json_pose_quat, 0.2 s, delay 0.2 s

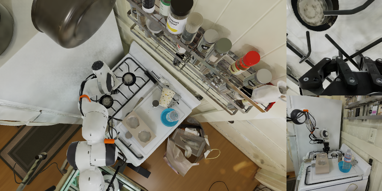R 584 283 35, -7 -28 -96, 84 50 -21, 31. Camera 453 -11 1422, 13 8 -99, 52 -85 0
{"arm": {"position": [0.584, 0.283, 0.035], "rotation": [0.036, 0.479, 0.865, -0.141], "gripper": 0.031}}

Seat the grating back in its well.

{"arm": {"position": [0.583, 0.283, 0.035], "gripper": 0.073}}
